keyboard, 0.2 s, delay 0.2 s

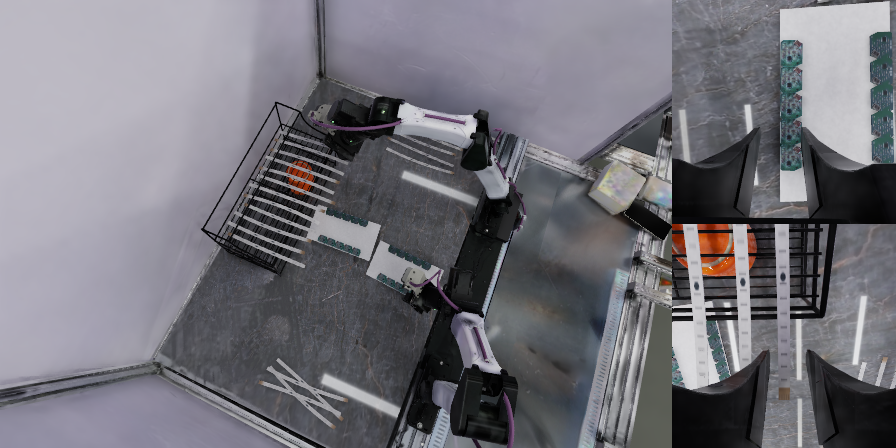R 26 968 542, -46 86 22, 41 -1 91, 34. L 220 1097 137, -67 66 35, 47 1 88, 37. Camera 1142, 1 95 31, 100 -1 0

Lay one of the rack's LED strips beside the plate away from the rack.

R> r1 x1 L> a22 r16 q1
